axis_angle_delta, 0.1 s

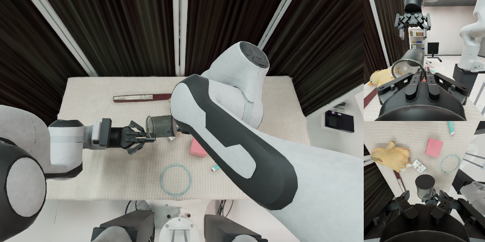R 444 30 273, -3 42 -91, -100 -8 0, 85. L 391 133 175, 8 -99 -9, -100 -8 -1, 6. Camera 207 16 848, 36 1 -93, 6 -100 2

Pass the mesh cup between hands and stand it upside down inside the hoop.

right gripper: 8.5
left position: 0.3 -0.3 -0.5; rotation: -0.99 0.02 -0.11 4.9; gripper: 0.0
